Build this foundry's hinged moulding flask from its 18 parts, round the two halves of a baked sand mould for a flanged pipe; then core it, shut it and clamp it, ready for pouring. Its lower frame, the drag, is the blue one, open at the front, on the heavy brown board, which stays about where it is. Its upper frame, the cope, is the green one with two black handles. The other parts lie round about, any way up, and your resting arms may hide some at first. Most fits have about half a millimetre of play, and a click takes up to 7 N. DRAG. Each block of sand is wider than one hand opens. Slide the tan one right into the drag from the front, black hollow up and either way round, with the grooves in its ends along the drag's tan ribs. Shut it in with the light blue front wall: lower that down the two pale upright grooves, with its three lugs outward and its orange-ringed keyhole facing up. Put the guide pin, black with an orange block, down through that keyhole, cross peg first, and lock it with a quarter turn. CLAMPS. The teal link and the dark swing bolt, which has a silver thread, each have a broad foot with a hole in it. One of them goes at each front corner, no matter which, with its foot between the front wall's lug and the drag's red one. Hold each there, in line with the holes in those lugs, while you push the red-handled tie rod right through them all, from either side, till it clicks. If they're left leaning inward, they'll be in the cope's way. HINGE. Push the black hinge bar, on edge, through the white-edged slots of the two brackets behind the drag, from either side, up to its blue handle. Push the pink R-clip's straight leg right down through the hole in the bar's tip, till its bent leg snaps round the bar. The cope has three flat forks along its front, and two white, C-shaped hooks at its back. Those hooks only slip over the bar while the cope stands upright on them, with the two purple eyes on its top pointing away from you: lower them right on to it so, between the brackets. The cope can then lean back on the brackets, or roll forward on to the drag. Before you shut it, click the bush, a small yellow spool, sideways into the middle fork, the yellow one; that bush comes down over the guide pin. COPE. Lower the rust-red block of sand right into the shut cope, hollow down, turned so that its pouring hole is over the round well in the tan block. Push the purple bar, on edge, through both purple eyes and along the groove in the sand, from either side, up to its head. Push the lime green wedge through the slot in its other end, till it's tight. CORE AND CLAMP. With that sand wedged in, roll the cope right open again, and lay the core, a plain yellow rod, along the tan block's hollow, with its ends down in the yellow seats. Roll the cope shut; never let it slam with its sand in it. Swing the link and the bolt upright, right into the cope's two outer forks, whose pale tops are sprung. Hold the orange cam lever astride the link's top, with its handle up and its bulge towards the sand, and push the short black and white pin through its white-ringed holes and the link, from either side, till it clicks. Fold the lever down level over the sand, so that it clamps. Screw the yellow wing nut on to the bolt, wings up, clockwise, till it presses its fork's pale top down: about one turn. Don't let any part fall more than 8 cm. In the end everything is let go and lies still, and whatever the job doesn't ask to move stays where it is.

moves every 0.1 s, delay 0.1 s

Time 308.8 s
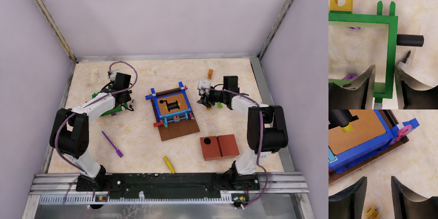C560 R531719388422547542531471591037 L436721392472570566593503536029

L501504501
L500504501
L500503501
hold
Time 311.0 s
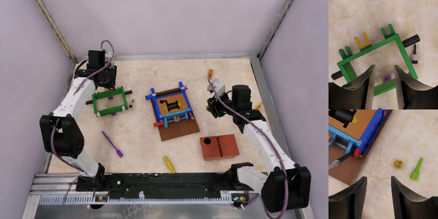C560 R542701364455560566579491561037 L426698398506575565597511479029

R522485467484530500500 L500501497492535501500
R517488477489523500500 L501500496492535500500
R513495487492516500500 L501499495493535499500
R509502494494510499500 L501500494493535499500
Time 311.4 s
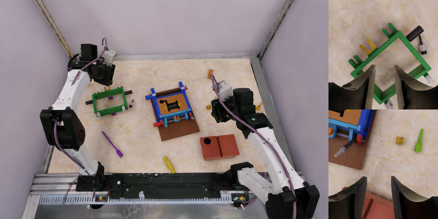C560 R546697357467566568589497546037 L423697400518579558589512456029

R506502498496507499500 L501502492492534499500
R504499501498505499500 L501505492492534498500
R503497503500504499500 L501508491491534498500
R501497503 L500517490491534497500
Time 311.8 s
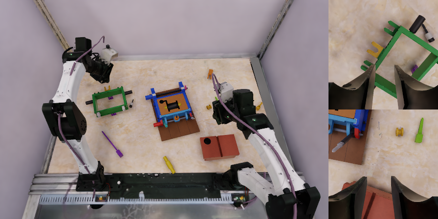C560 R547698356471569566591499541037 L420696403529583548574513434029

R501497503 L500524489491534497500
R500498502 L503529487491529496500
R500498502 L505527487493524495500
R500499501 L507522488495518494500
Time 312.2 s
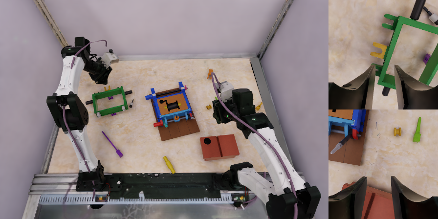C560 R548698356473569567592498539037 L416705403537587531551508415029

L507514490497514494500
L507511492498511494500
L507512492497509493500
L507513491496508493500
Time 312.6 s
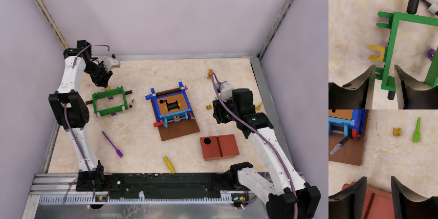C560 R548698356473569567592498539037 L416708403539588528543509410029

L507514491495507493500
L506513491495506493500
L507511491496506493500
L507507491496505492500
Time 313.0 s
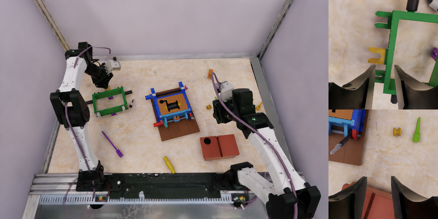C560 R548698356473569567592498539037 L415711404540588524539508408029

L507503491497503492500
L508502490497503492500
L508501491497502492500
L508501490497502492500
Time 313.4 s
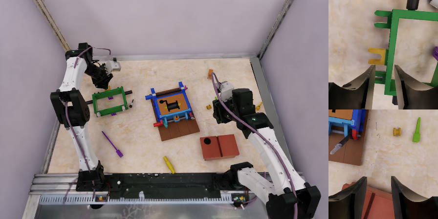C560 R548698356473569567592498539037 L415712404540589524537508407029

L508501490497502492500
L508502491497502493500
L507502492497501495500
L506502493497501496500
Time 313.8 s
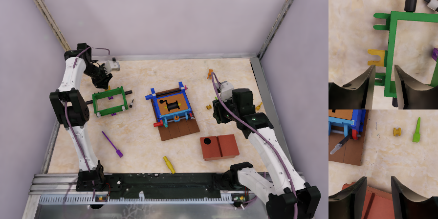C560 R548698356473569567592498539037 L416712403544587523536507407029

L504501495
L502500498
hold
hold
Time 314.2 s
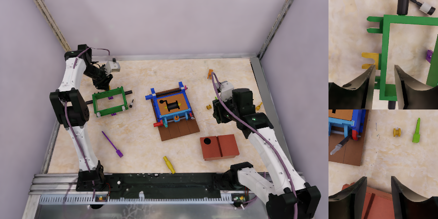C560 R548698356473569567592498539037 L417712402547586521535503407029

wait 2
L507511503500502501500
L514521505500504501500
L514521504500505501500
L516525507501505501500
L516523510502506501500
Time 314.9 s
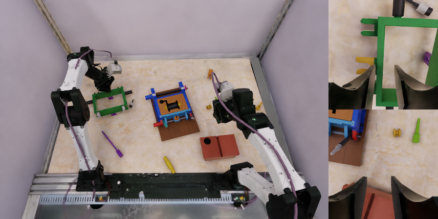C560 R548697356473569567592498539037 L420717400548586517533500406029

L514522511503505501500
L512519511503504501500
L510518509503503501500
L509515509503503501500
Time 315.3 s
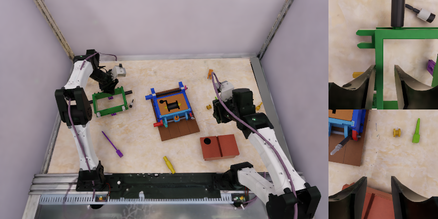C560 R548697356473569567592498539037 L422722401548586515530500405029

L508514509503502501500
L507512508502502501500
L507513507
L506513506
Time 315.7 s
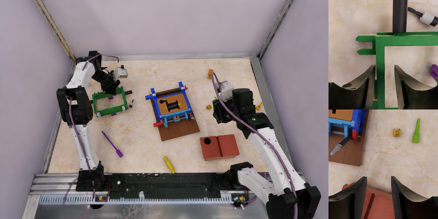C560 R548697356473569567592498539037 L424725402548586516529501404029

L506514506
L506511505
L505509505
L505506505
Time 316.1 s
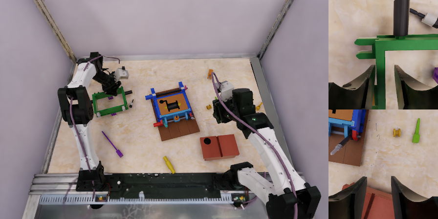C560 R548697356473569567592498539037 L424727403549586515528501404029

L504505505
L504505505
L504505504
L503504504
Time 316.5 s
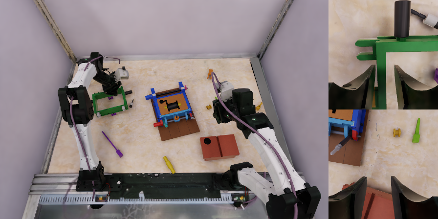C560 R548697356473569567592498539037 L425727403549586516528502404029

L502503502
L499502501
L498501501
hold
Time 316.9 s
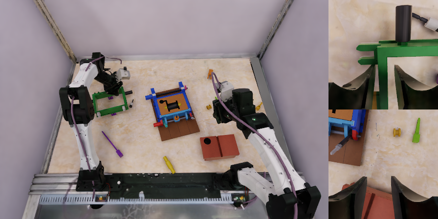C560 R548698356473569567592498539037 L426728404549586516527503404029

hold
hold
L499500500500500500470
L499500500500500500470
L499500499500500500481
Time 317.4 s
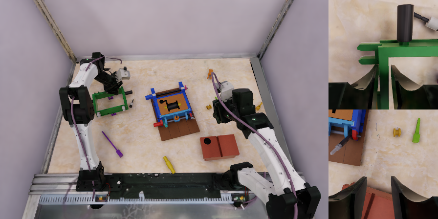C560 R548698356473569567592498539037 L426728404548586516527503404015

L500500499500500500490
L500500499500500500490
L500500499500500500490
L500494499
L500487499
L500476499
L500465500
L500466501
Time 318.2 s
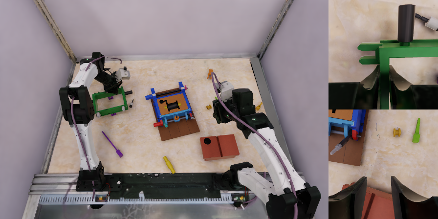C560 R548698356473569567592498539037 L426727404548586516527503404011

L500473500
L500484496
L501487496
L501487498
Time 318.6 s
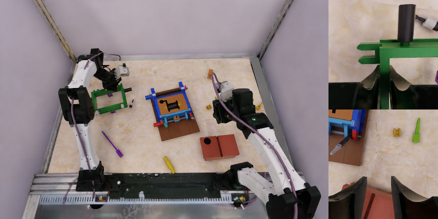C560 R548698356473569567592498539037 L426723405548586516527503404010

L500487499
L500488500
L500489501
L500492501
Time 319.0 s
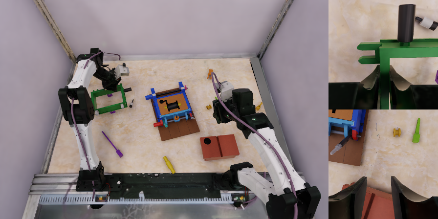C560 R548698356473569567592498539037 L426722404548586516527502404010

L500494501
L500495501
L500496501
L500496501
